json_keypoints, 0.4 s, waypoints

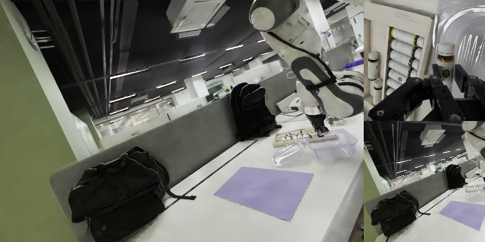R 395 -271 74, 26 -43 -86, -49 71 -50, 22. Camera 53 587 430, 88 -47 -6, -45 -80 -39
{"arm": {"points": [363.8, -218.8, 177.7, 405.1, -285.4, 84.5, 384.4, -255.7, 63.5]}}

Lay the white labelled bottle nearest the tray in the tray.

{"arm": {"points": [458.7, -372.2, 238.8, 469.4, -393.4, 120.7, 461.1, -375.3, 118.4]}}
